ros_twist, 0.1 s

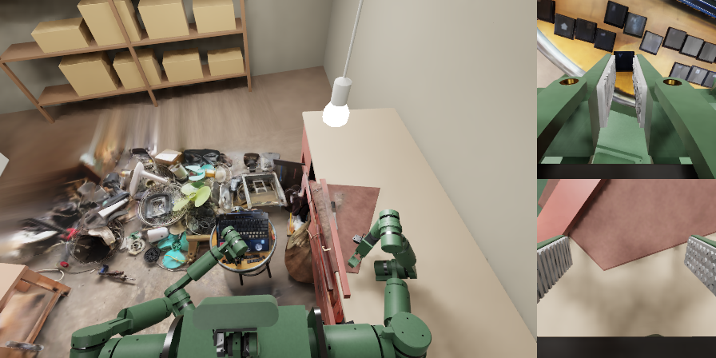R 320 -428 301, 1 3 -100, 66 -75 -1, 85. L 428 102 31, 0 0 -100, 34 -94 0, 15. Camera -52 -70 1307, 63 -1 -78, -4 -100 -2

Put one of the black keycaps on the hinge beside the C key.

right_twist: {linear: {x: 0.000, y: 0.000, z: 0.000}, angular: {x: 0.00, y: 0.00, z: 0.00}}
right_gripper: {position: 0.085}
left_twist: {linear: {x: 0.027, y: 0.003, z: 0.043}, angular: {x: 0.00, y: 0.00, z: 0.00}}
left_gripper: {position: 0.014}
